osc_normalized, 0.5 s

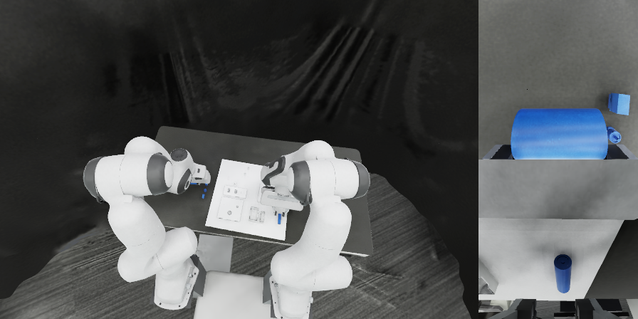R 286 -189 49, -73 5 -68, -7 -100 0, 29. L 394 257 73, 6 -2 -100, 4 -100 2, 57. Camera -155 -14 1215, 53 3 -85, 10 -100 2

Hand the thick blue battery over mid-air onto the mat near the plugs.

[0.002, 0.001, 0.001, -0.003, -0.001, -0.005, 0.22, 0.008, 0.080, -0.185, 0.008, 0.051, 0.080, -0.16]
